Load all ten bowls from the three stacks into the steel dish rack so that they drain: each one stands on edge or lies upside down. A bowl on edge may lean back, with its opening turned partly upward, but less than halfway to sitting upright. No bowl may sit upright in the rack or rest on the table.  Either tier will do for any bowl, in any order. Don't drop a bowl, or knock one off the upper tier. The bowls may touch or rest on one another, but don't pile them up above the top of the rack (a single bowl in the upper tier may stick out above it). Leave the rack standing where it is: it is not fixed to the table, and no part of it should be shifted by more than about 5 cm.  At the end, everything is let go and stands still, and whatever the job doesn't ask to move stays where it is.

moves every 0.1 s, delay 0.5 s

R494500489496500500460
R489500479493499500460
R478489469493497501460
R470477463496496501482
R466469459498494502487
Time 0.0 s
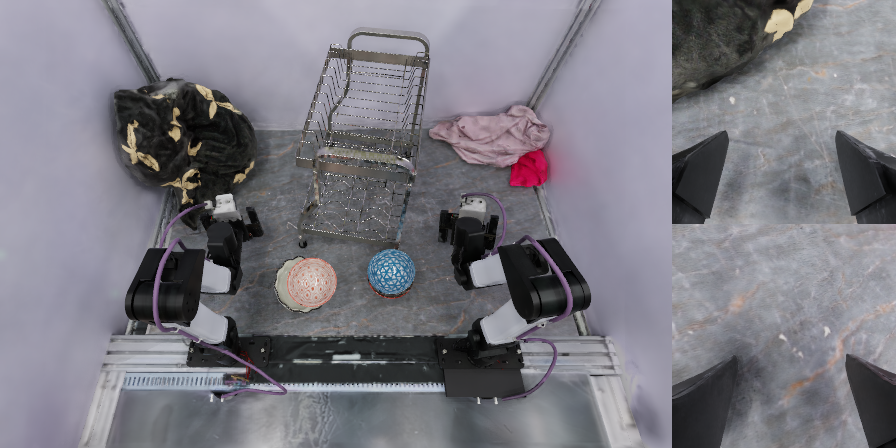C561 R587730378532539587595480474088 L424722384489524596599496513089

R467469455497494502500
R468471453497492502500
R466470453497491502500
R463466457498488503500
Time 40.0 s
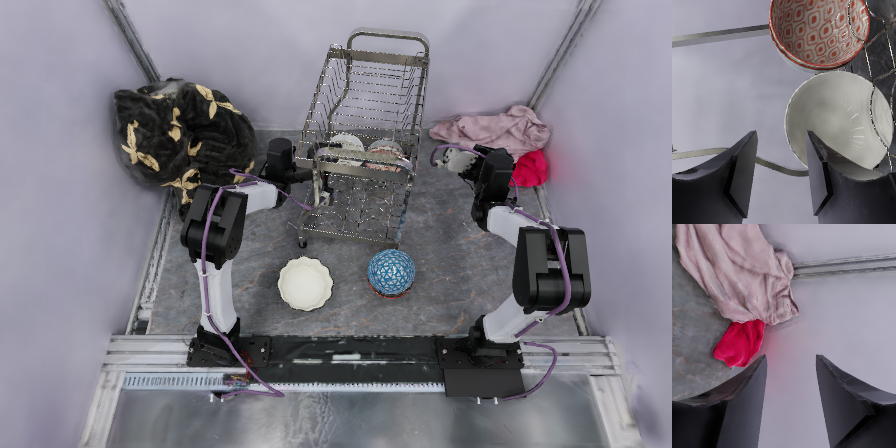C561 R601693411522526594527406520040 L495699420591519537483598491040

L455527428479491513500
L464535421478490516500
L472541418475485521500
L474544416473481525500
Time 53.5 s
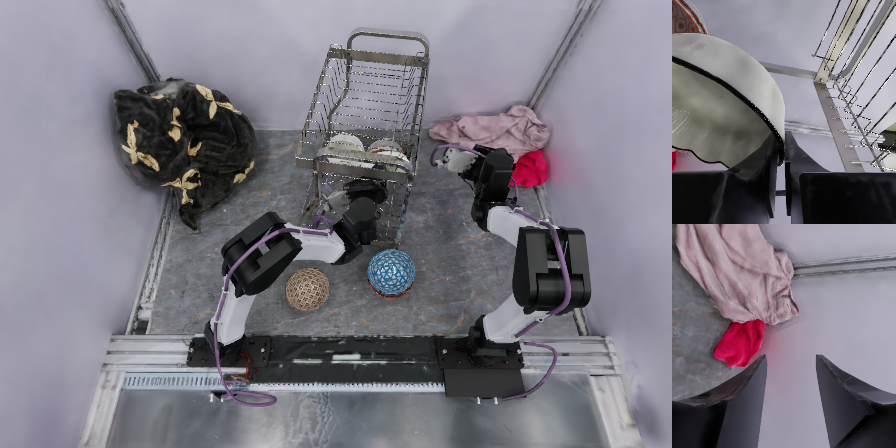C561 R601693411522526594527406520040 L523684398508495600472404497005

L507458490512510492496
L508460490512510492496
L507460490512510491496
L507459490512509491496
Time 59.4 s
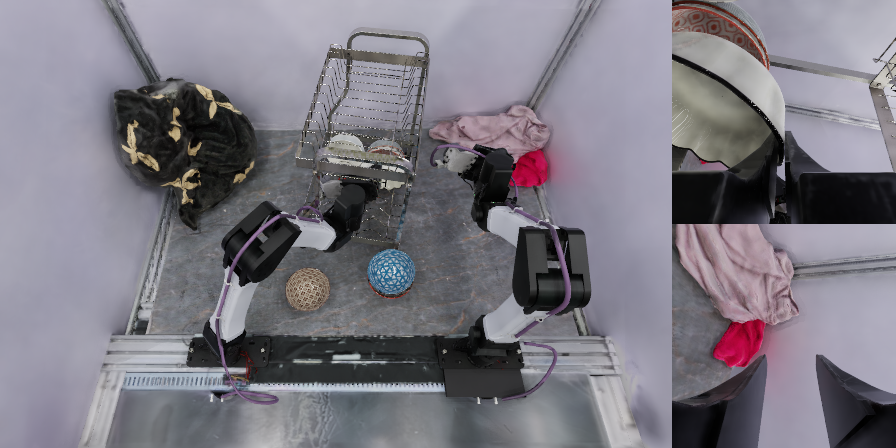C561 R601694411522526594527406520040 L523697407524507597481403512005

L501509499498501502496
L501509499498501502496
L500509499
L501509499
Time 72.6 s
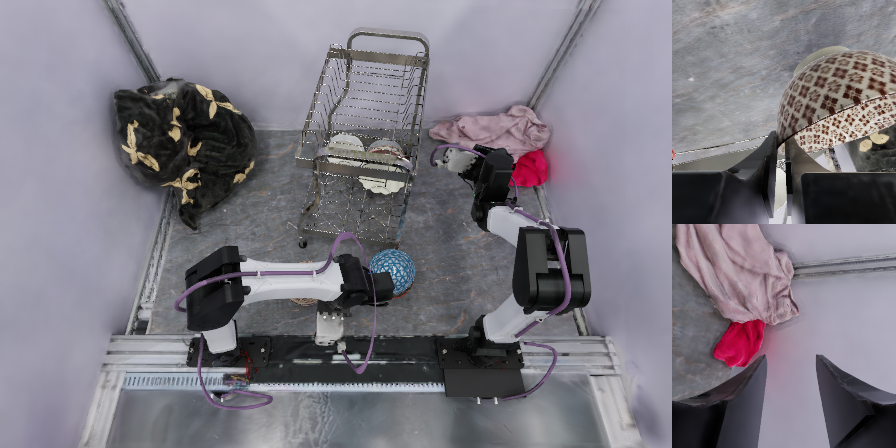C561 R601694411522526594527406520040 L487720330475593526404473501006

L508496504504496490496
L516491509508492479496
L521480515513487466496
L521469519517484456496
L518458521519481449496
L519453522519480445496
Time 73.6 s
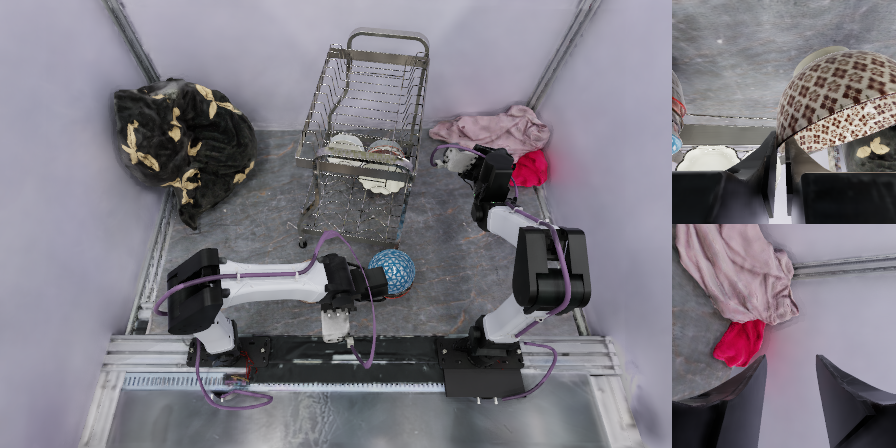C561 R601694411522526594527406520040 L492716333498594535400501490006

L517439519514479436496
L515439516513480436496
L515441512510482438496
L514443509509484438496
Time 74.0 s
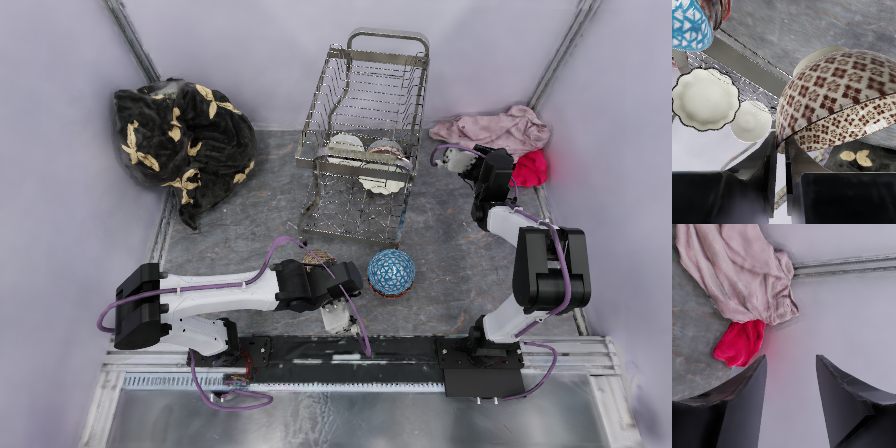C561 R601694411522526594527406520040 L493705338531580552415548477006

L513443508507486440496
L513443506506487440496
L512443509505488440496
L512445512504488440496
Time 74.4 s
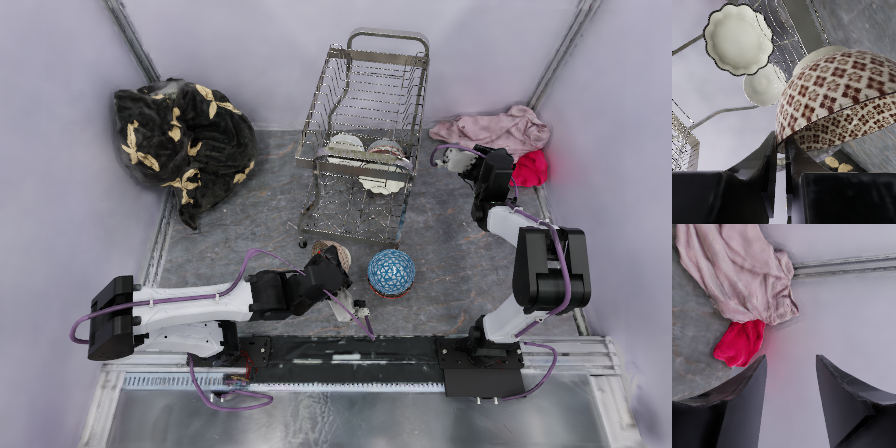C561 R601694411522526594527406520040 L494695343551553568451582472006

L511452517503488443496
L508457521503488446496
L505462525504489450496
L502464527504489452496
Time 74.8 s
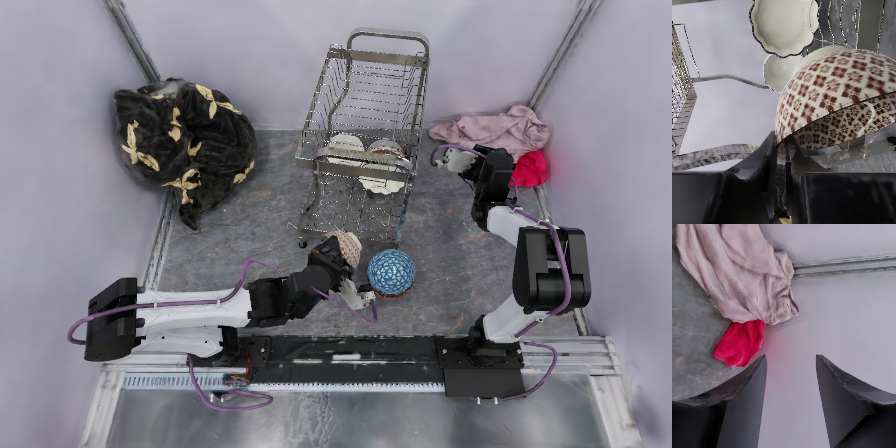C561 R601694411522526594527406520040 L496688346556528578491596473006

L501465527506490455496
L501465525507491456496
L500466527509491457496
L498466528511490458496
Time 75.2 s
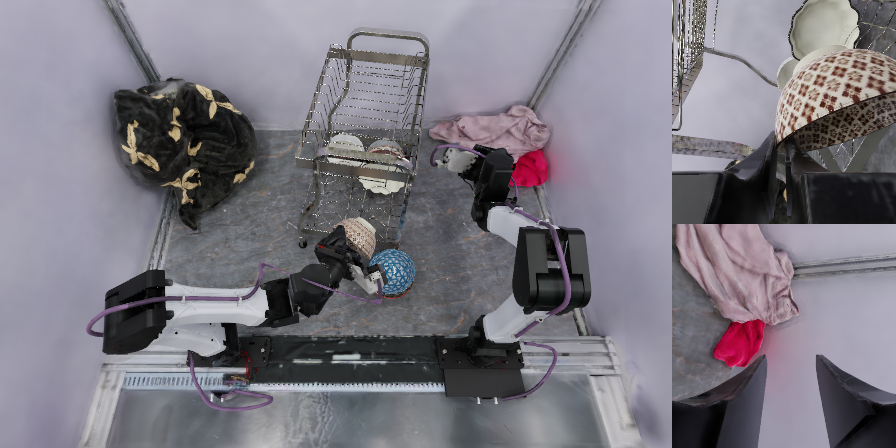C561 R601694411522526594527406520040 L499683351551508586527593475006

L492473531513488463496
L488480533514486467496
L485493535511483481496
L484503536509481494496
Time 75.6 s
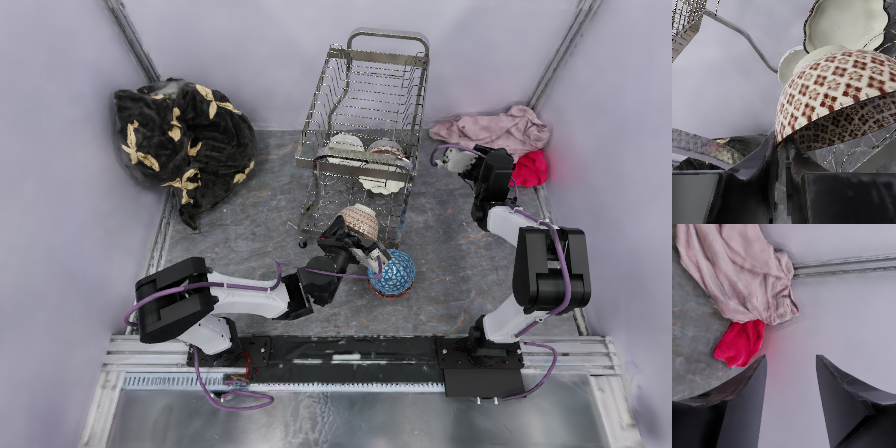C561 R601694411522526594527406520040 L499687360538499592548586481006

L487496530508483501496
L490489524508485504496
L494477516509488503496
L497468513510490500496
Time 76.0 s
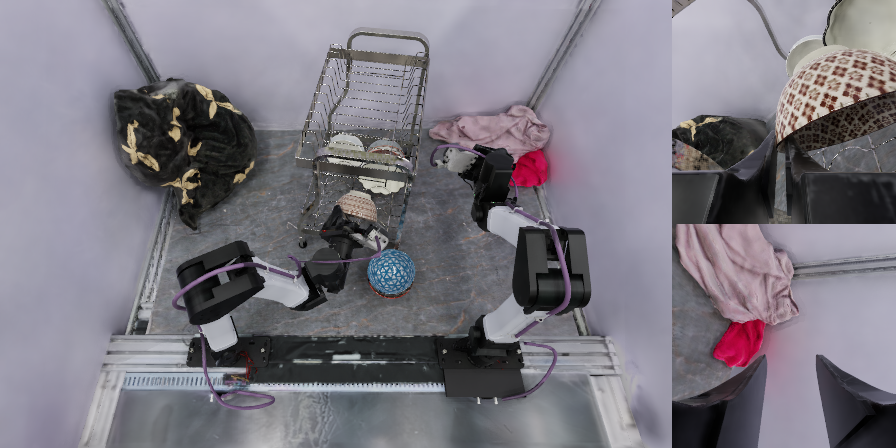C561 R601693411522526594527406520040 L496692371521491597562578493006

L498465511510492500496
L498466511509492500496
L499469512507493503496
L501473513504495506496
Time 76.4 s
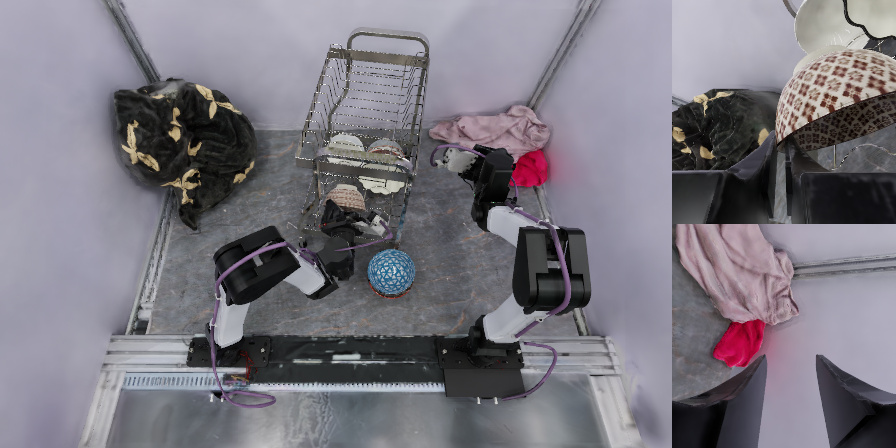C561 R601693411522526594527406520040 L491701381502493600552586505006

L503475515502497508496
L504478516500498510496
L505479518500500509496
L506479518499502508496
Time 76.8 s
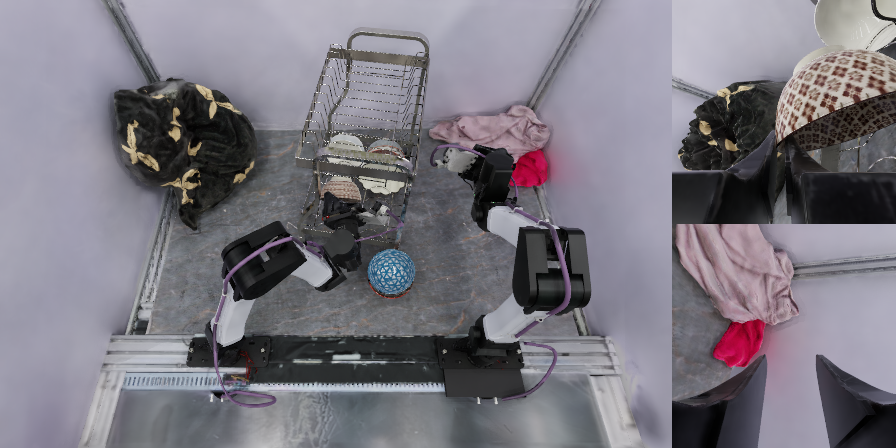C561 R601693411522526594527406520040 L490697385491491599542590512006

L506481518499503506496
L507481518499505504496
L508478518500507501496
L508477518500509498496
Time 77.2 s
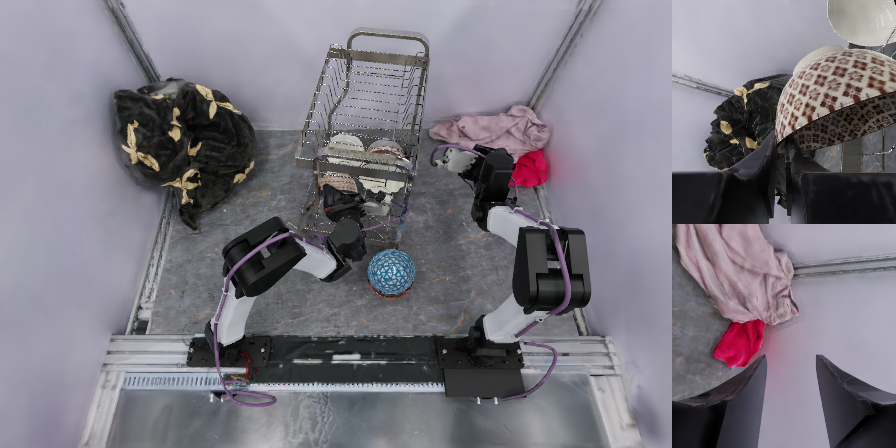C561 R601693411522526594527406520040 L489695389486492599532594512006

L506473516502508495496
L505468515504508491496
L506463510507507488496
L508460507509507486496
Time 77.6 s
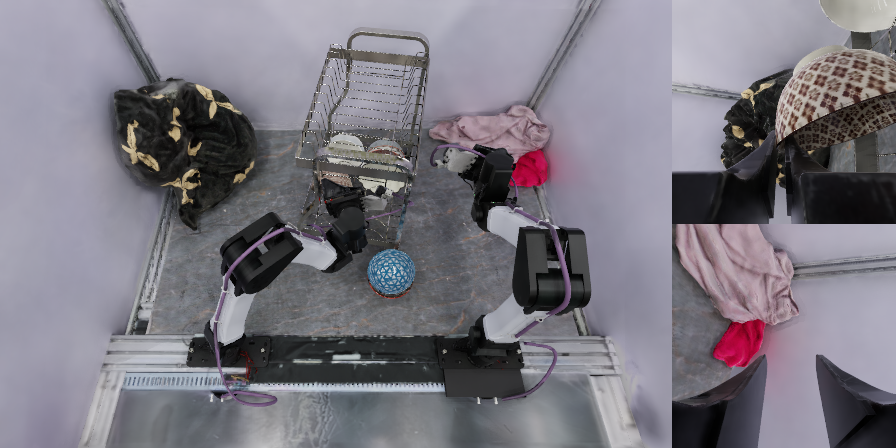C561 R601693411522526594527406520040 L488696394482498598517598505006

L510460504510506486496
L510461503510506486496
L509461502510505486496
L509461502511505485496
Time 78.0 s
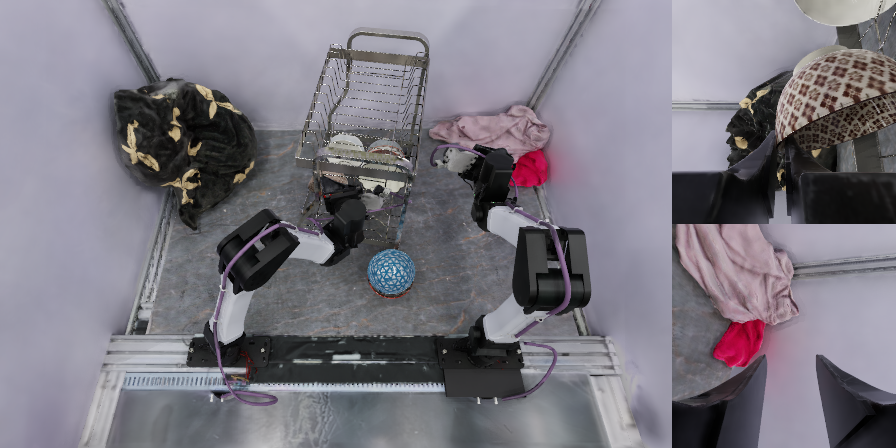C561 R601693411522526594527406520040 L487699399484505599508600496006

L507462502510504486496
L506470501509503488496
L504483500506502492496
L502496500503501496496
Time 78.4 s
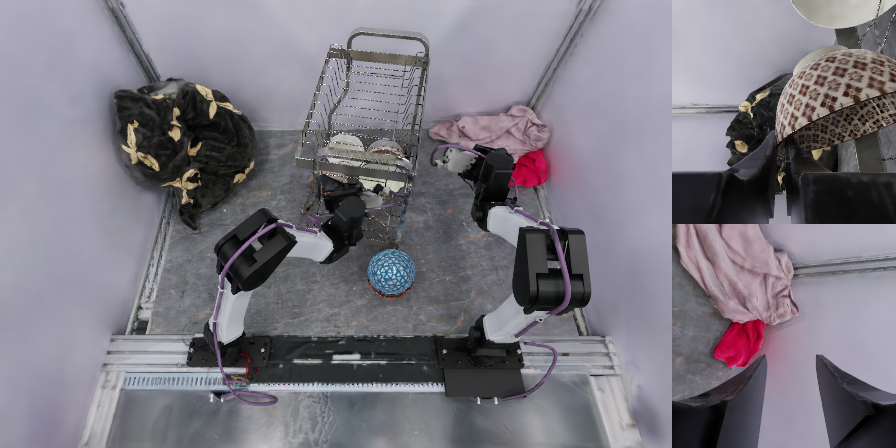C561 R601693411522526594527406520040 L487699399485506599507600495006

L502503500
L501505499
L501505499
L501506500
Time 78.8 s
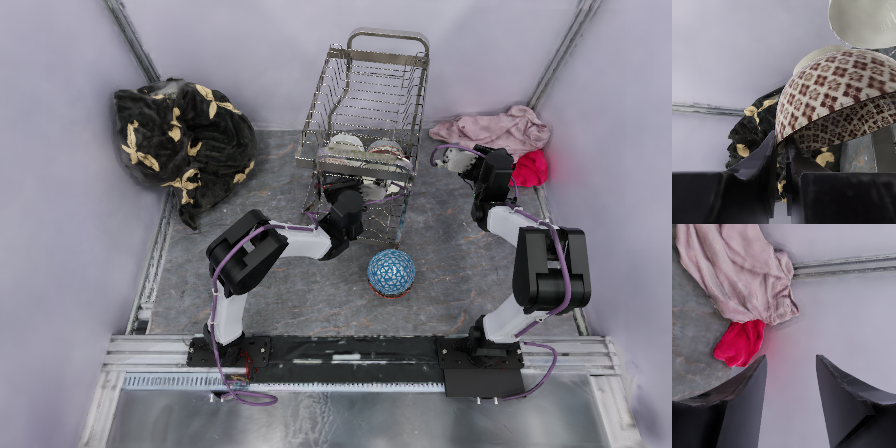C561 R601693411522526594527406520040 L488689400488501599518598501006

L500507500
L500507500
L500506500
L500506500
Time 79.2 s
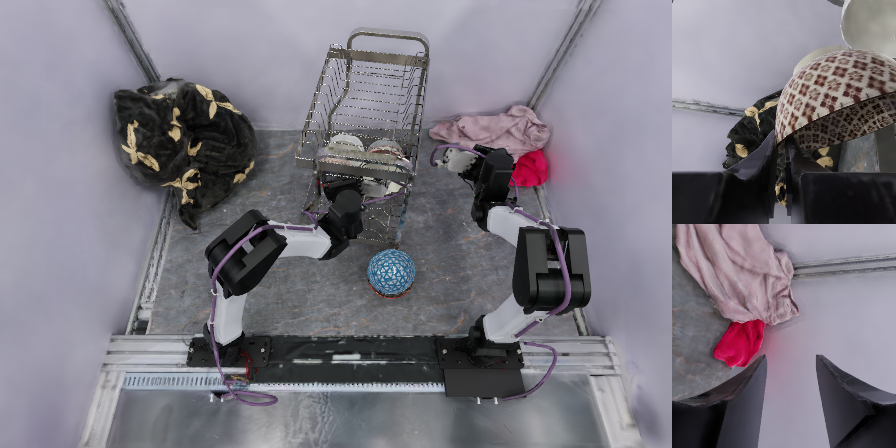C561 R601693411522526594527406520040 L489688400489498599522598504006

L500506500
L500506500
L500506500
L500506500
L500505500
L500503500
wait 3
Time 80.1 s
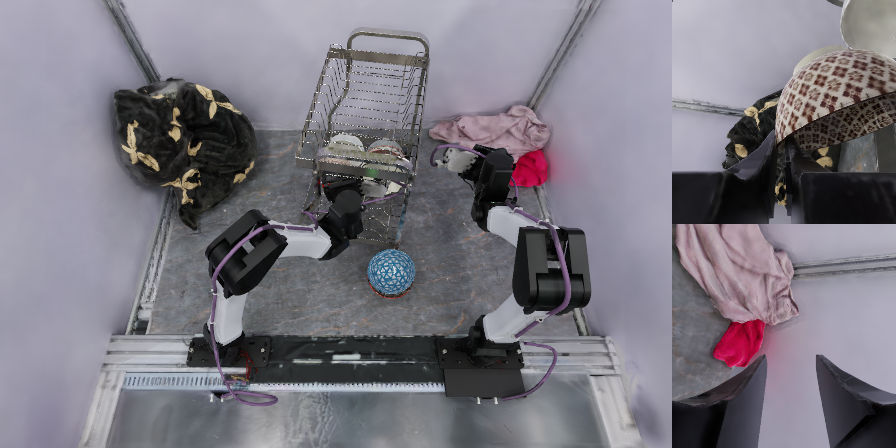C561 R601693411522526594527406520040 L489688400489498599521598504006

L502506505501502500496
L505511510503504499496
L506517513503505500496
L504518514503504500496
L499512513504502500496
L498506511506501498496
L498504509506501498496
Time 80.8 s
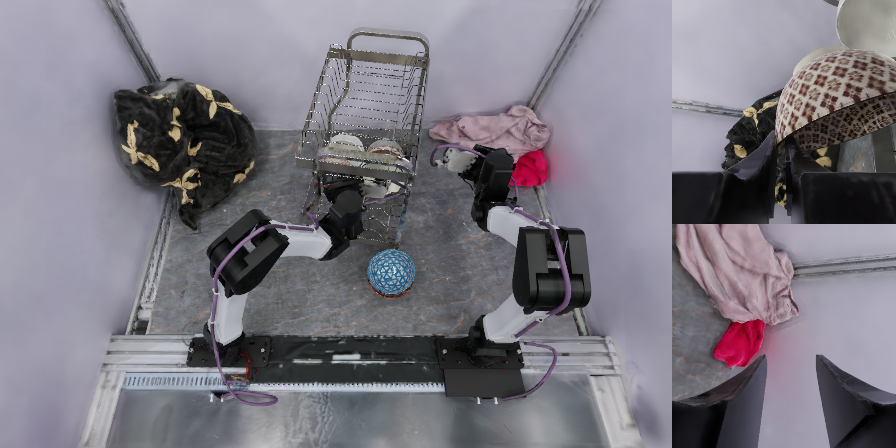C561 R601693411522526594527406520040 L489690401490499599521598503006

L498505507506500498496
L498508503504500499496
L497510500502499499496
L497510497498499501496
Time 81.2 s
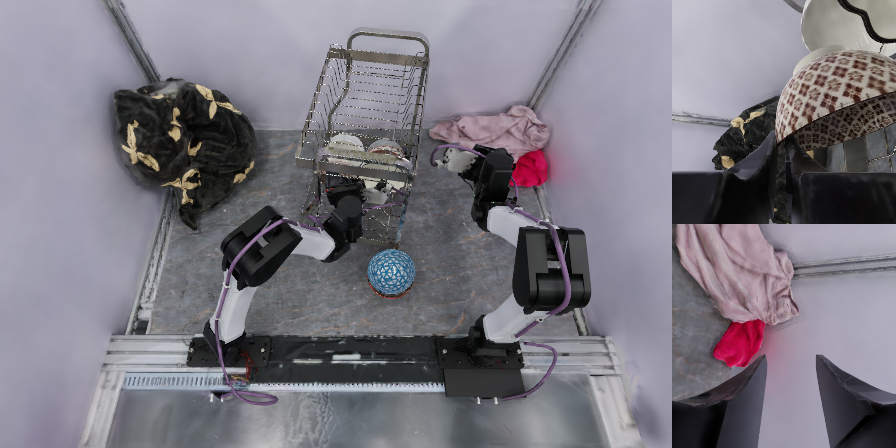C561 R601693411522526594527406520040 L491698403494500600520598502006

L497512494495499502496
L497513493492500503496
L496513493490500504496
L495513494487499505496
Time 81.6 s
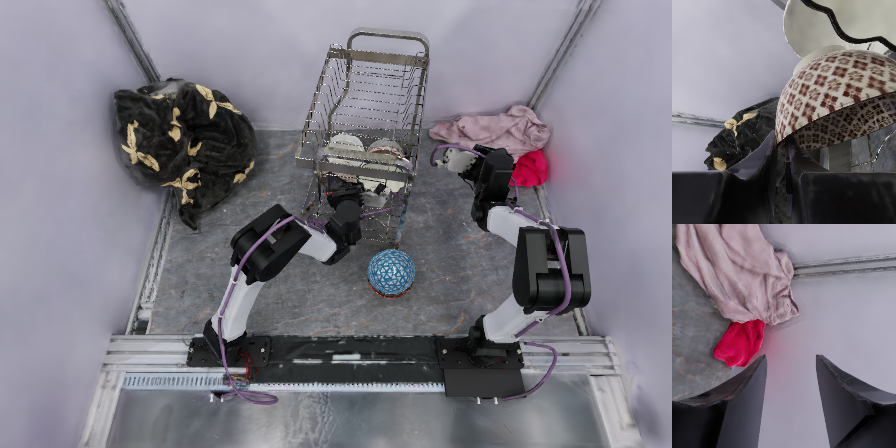C561 R601693411522526594527406520040 L491704405495497600520598504006

L495512495486499507496
L495511495486499507496
L495511496486499507496
L495510496486499507496
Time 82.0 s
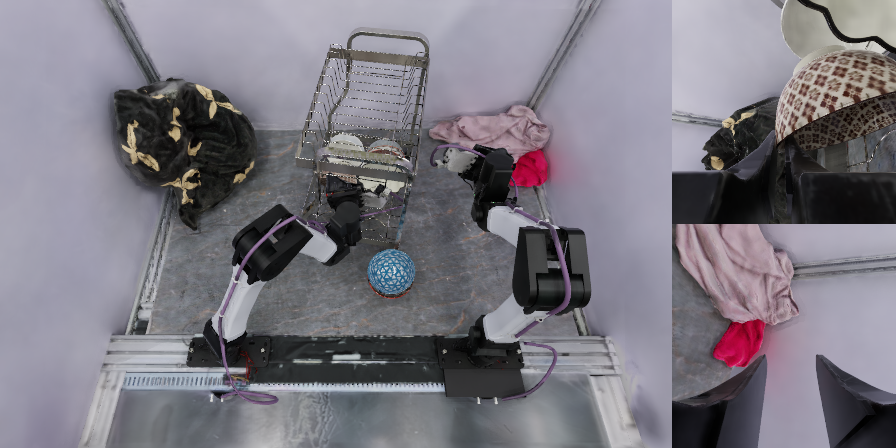C561 R601693411522526594527406520040 L491704405494497600522598504006

L495510496486499507496
L496507497487499507496
L497504497489499506496
L497504497491500505496
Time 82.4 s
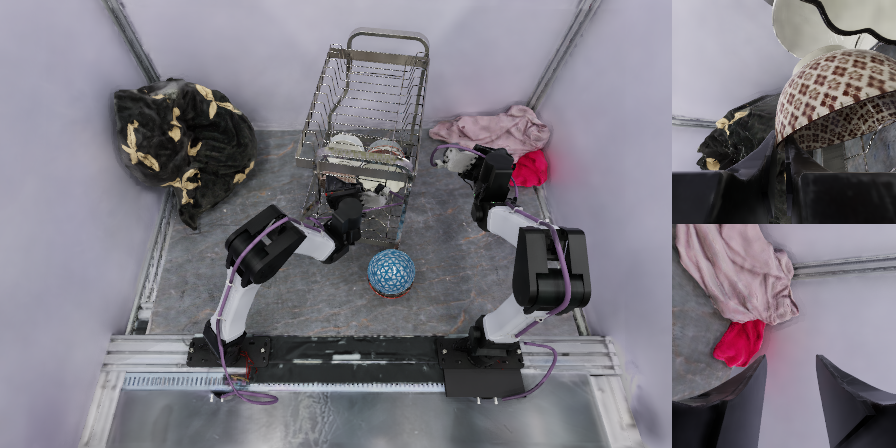C561 R601693411522526594527406520040 L491705404495505600521598497006

L497505497493500505496
L497505498494500504496
L498505498495500504496
L498505498495500504496
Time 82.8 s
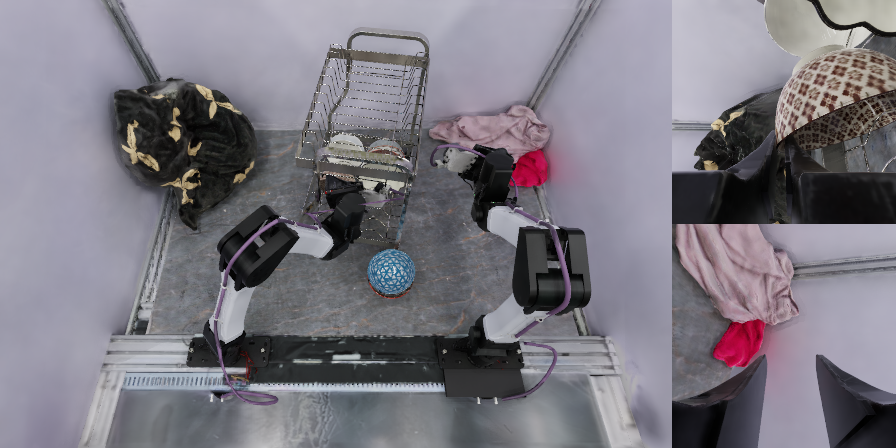C561 R601693411522526594527406520040 L491705404494512599520597490006

L498505497495500504496
L498505498495500504496
L498505498495500504496
L498505498496500504496
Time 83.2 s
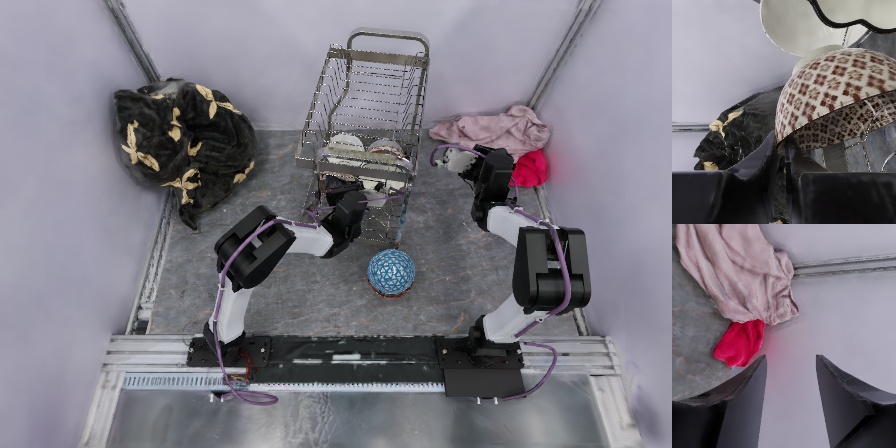C561 R601693411522526594527406520040 L491704404494514599519597487006

L498505498497500504496
L498505499498500503496
L498505499499500503496
L498505499
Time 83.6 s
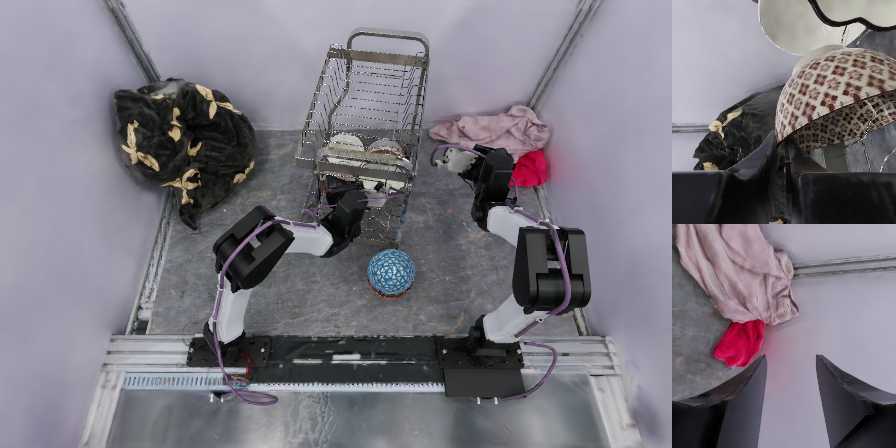C561 R601693411522526594527406520040 L491704403494516599519597485006

L499505499
L499505499
L499505499
L498505499
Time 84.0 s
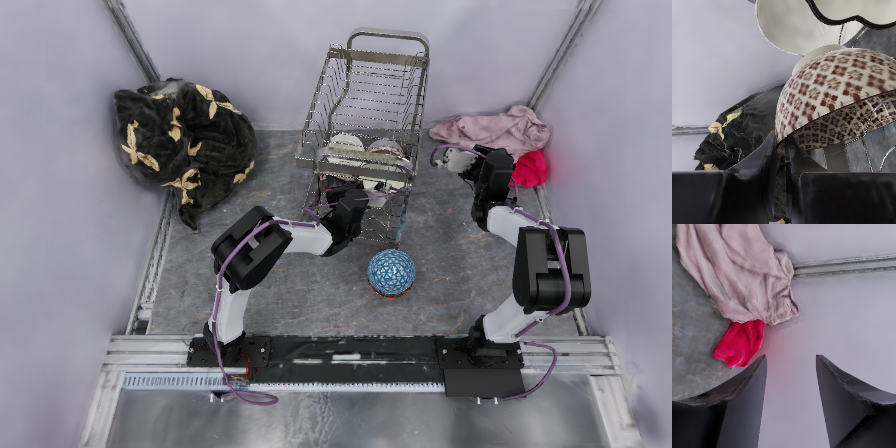C561 R601693411522526594527406520040 L491704403495517598518597484006

L498504499
L498504499
L499504499
L499505499
L498504499
L498504499
L498504499
L498504499
L503488501504500494536
L508471503509500488536
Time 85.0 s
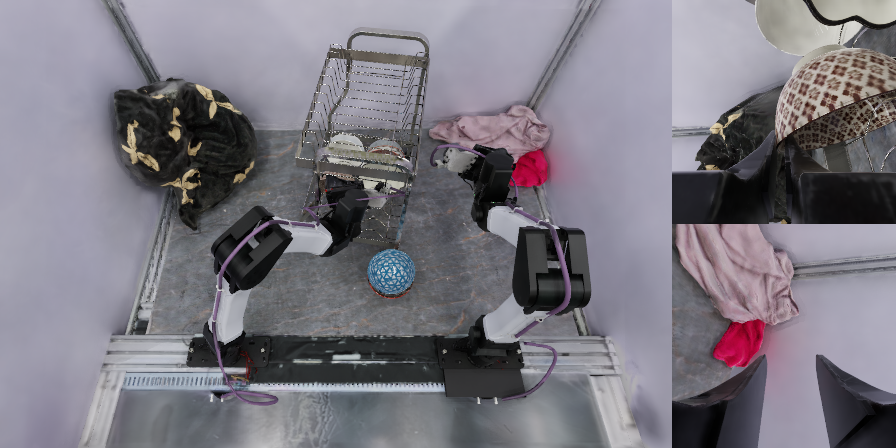C561 R601693411522526594527406520040 L491704403495517598517597484006

L509470504509500488530
L509466506510500486500
L506465499510499486500
L503463492510499485500
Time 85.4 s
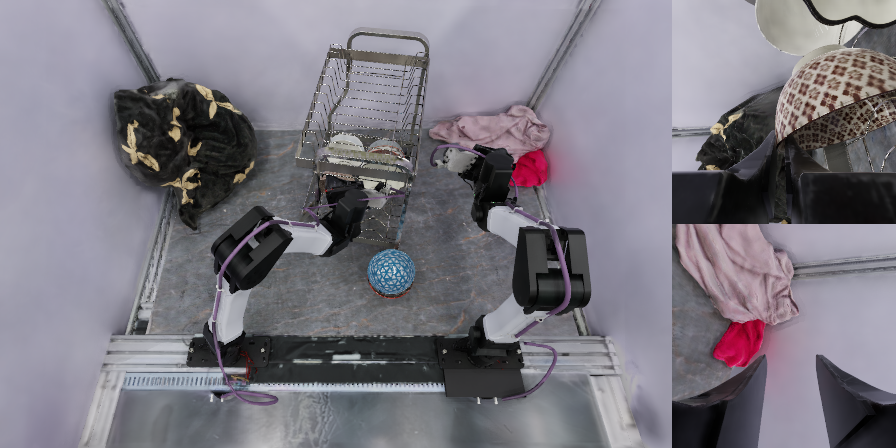C561 R601693411522526594527406520040 L491705403495517598516597484008

L501462485510499485500
L500459480510498485500
L499457477512496479500
L498460475512493475500
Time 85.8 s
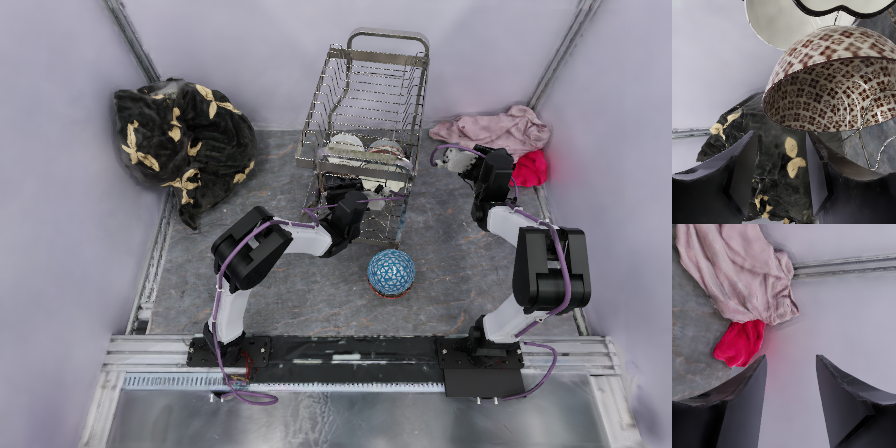C561 R601693411522526594527406520040 L490706403495519598514597482040

R490509485497501512500 L498469471512489468500
R481519471494502524500 L500474470512486462500
R468522449493503538500 L501476471513484457500
R456522434492503546500 L500478473514482455500
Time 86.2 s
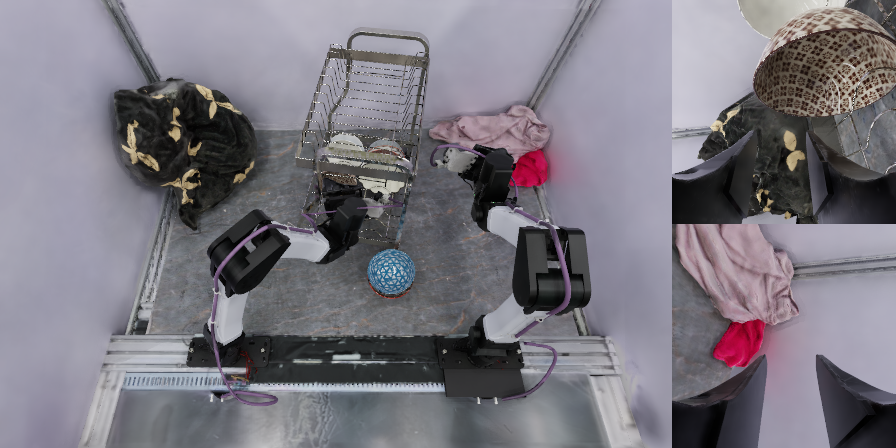C561 R601693411522526594527406520040 L489707397496520598512597481040

R447522425492503551500 L499478474515482454500
R445525421491504553500 L499479473515482453500
R445531420489505553500 L500478464514487455500
R446535420487506552500 L503477456513492456500
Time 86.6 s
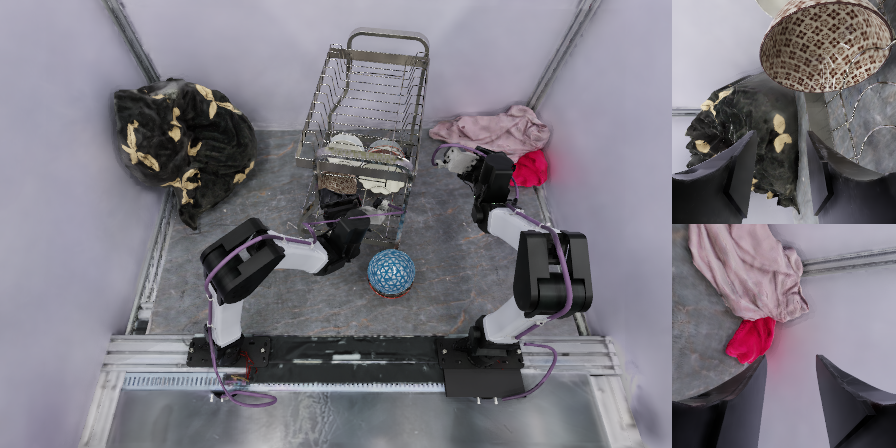C561 R599695407521530593537410521040 L489706388492518598526595484040

R446536424486506548500 L500474447508502463500
R447534428485505545500 L497473443503510469500
R445532435484503540500 L485470452499514476500
R446531440483503535500 L478468463496516481500
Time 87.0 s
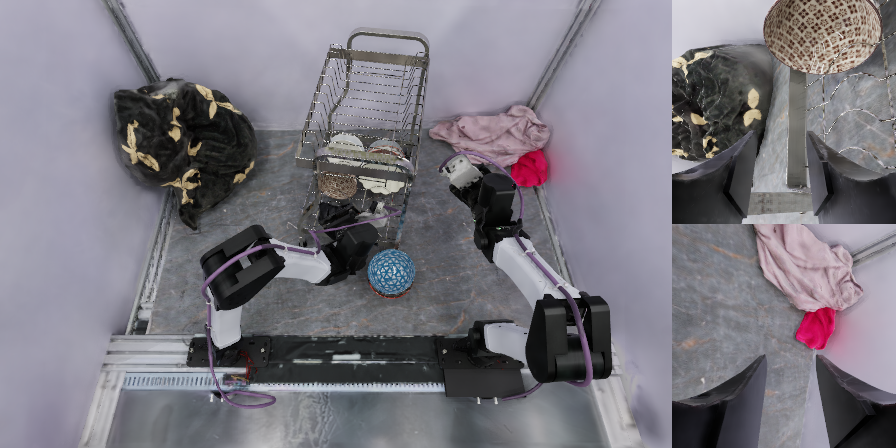C561 R585694387507535593573434519040 L489707379484516597552585495040

R445529447482500528500 L470468483494515485500
R445528453482498522500 L465469495493515489500
R457526463484498514500 L458465510494514492500
R467523471486498507500 L451462520495513494500
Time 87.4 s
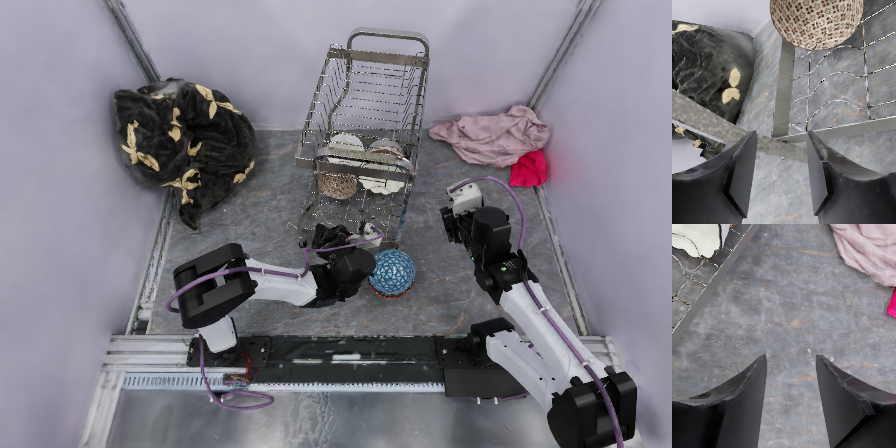C561 R568696368490538592593470522040 L487706364490516598567574495040

R486519485490502502500 L450458526498512498500
R499514494494504499500 L454457528501512501500
R505509500497505498500 L460457531502513505500
R506506500498504498500 L464451535504513507500
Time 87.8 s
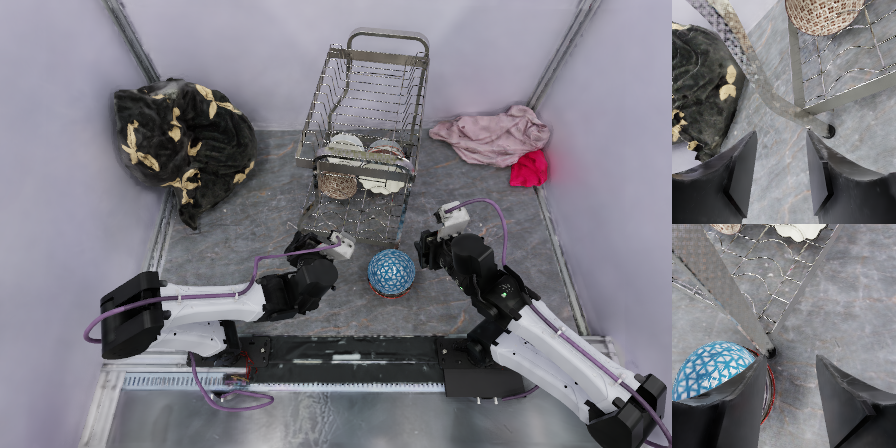C561 R544698349465541584593508535040 L474697354508523597573565479040

R506505500499503498500 L467441543506512508500
R505506500499503497500 L469436549508512510500
R505505500499502497500 L473437559507512514500
R503505500 L473441567505512518500
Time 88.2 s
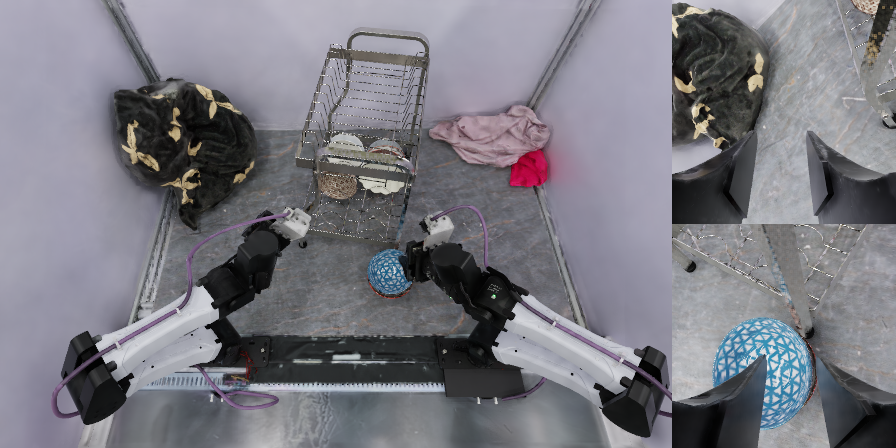C561 R537703344460547579592516537040 L451690362508528596572564475040

R502504500 L479444572505513519500
R501503500 L482445573506512518500
L488445563509510514500
L491447554510508510500
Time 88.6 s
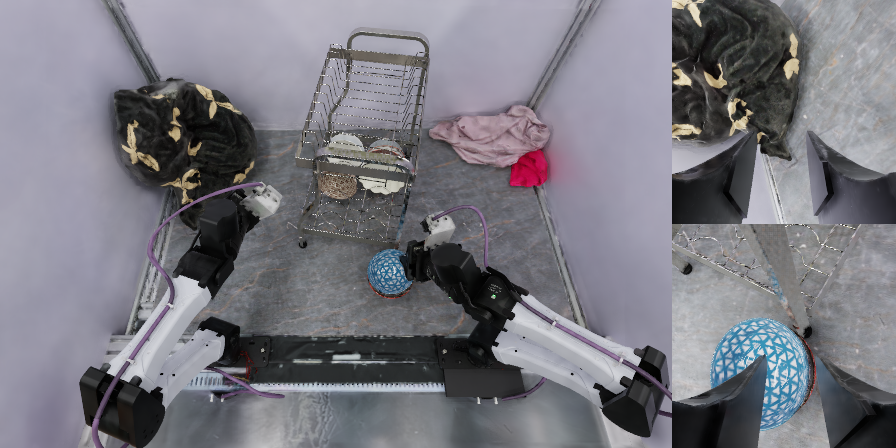C561 R538703344462547579592516535040 L433684373504536593563571469040

L496453535512506505500
L499455522513504502500
L501456514514503500500
L502455513514502499500
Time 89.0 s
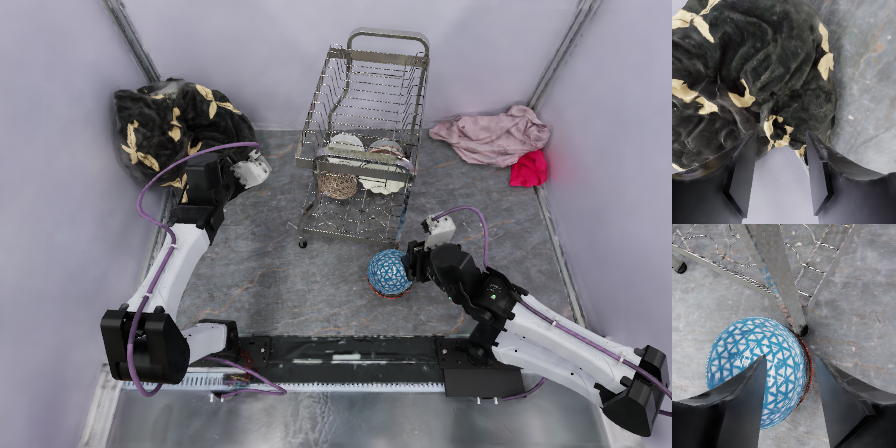C561 R538704344464548580593515534040 L423682393503548588546577456040

L502454513515502498500
L502454513515501497500
L501457513514501497500
L500465510512500498500
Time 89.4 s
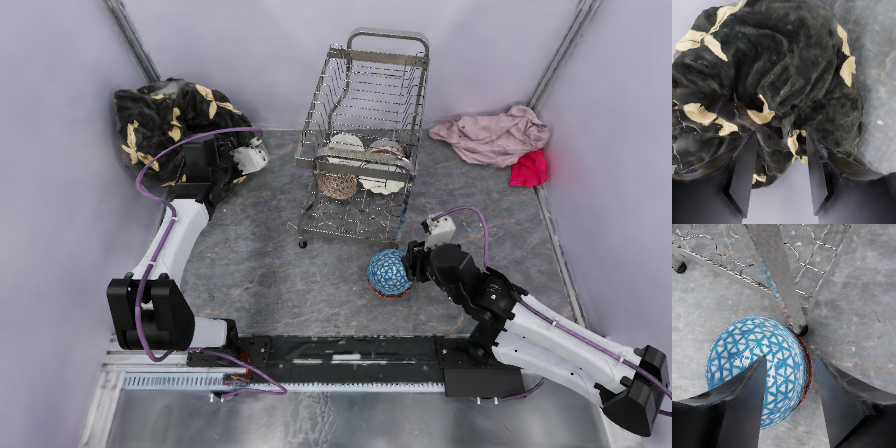C561 R538704344464548580593515534040 L421681401504551586538579452040

L499476506509500498500
L500487503505500499500
L500494500
L500496499
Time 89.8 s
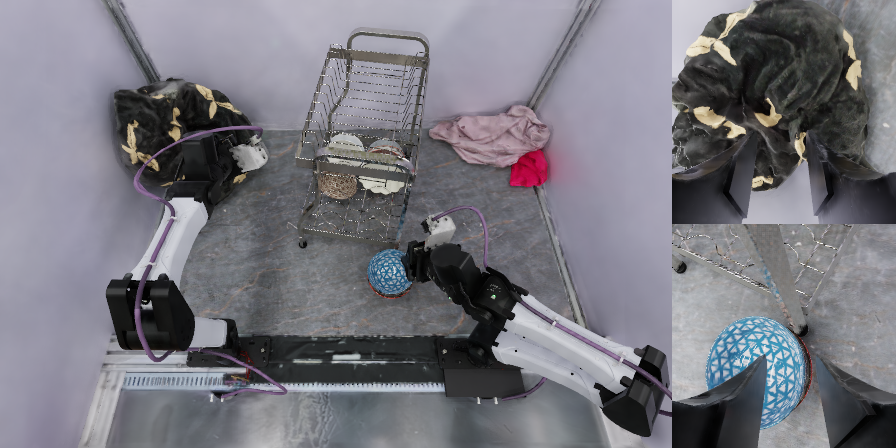C561 R538704344464548580593515534040 L422677402505548588537581454040

L500498498
hold
hold
L500503500
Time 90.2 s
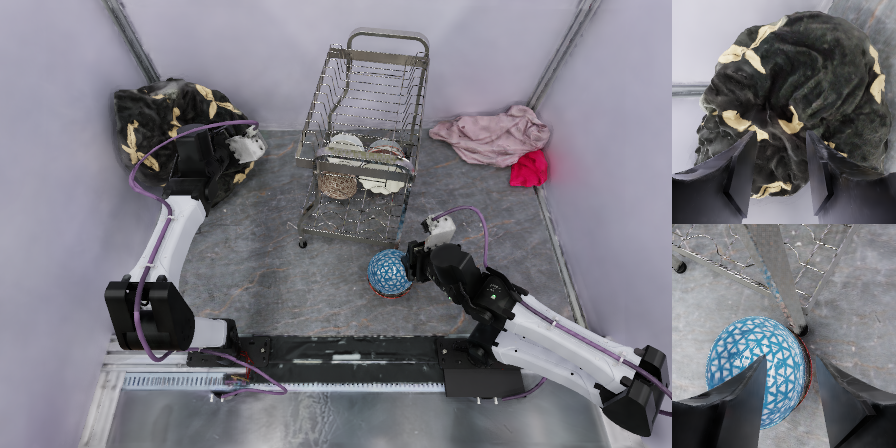C561 R538704344464548580593515534040 L422670405506541591537584460040

L500503500
L500503500
L500503500
L500503500
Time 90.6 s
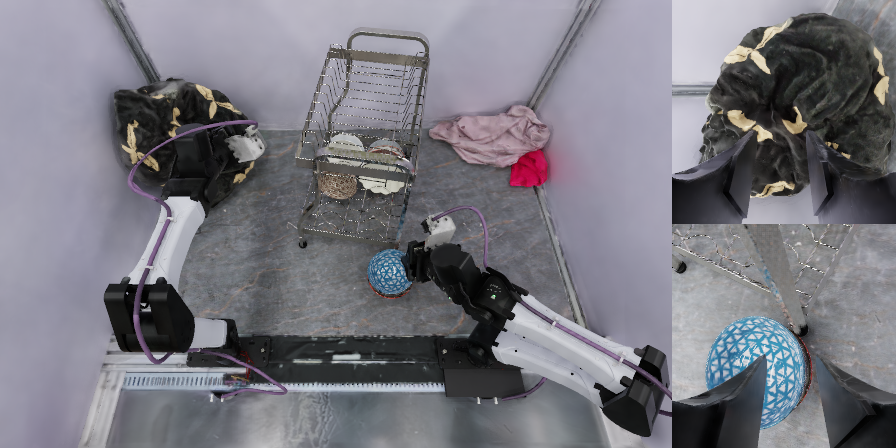C561 R538704344464548580593515534040 L422669405506539592537584461040

L500503500
L499503500
L500503500
L500503500
L499502500
R501505502 L499503500
R502510505501500500500 L500502500
R501516506 L500502500
R501517508503500501500 L500502500
R500517506502500501500 L499502500
R501518504502500501500 L499502500
R500508504 L500502500
